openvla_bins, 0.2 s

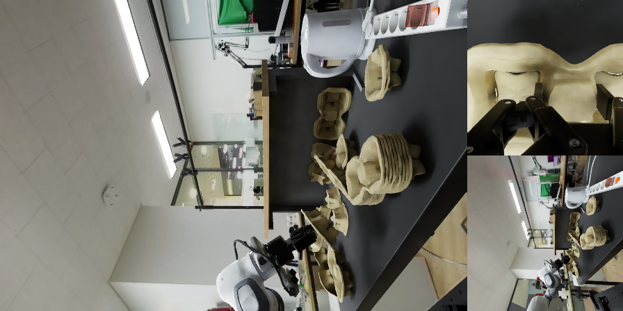R 250 198 773, 83 -55 -7, 14 8 99, 58. Camera 298, -99 1 11

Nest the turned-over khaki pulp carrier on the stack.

109 96 98 120 138 185 52
